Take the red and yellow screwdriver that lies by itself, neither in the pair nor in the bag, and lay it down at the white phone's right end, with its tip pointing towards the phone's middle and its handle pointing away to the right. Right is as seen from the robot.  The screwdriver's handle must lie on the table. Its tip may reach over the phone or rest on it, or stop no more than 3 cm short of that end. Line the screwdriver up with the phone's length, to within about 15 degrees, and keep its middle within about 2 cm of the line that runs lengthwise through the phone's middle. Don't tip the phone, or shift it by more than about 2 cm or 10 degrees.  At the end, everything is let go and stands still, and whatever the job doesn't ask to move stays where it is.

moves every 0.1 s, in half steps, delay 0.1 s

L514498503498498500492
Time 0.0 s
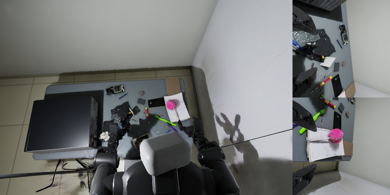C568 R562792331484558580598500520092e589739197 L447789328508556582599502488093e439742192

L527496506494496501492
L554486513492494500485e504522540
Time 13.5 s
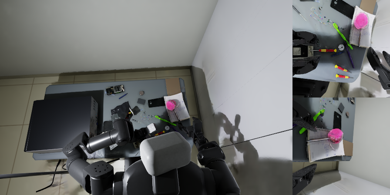C568 R562792331484558580598500520092e589739197 L505795301549585520538500408026e402726262

hold
hold
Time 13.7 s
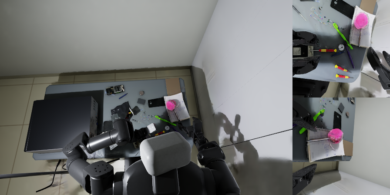C568 R562792331484558580598500520092e589739197 L505795301549585520538500408026e402726262

done
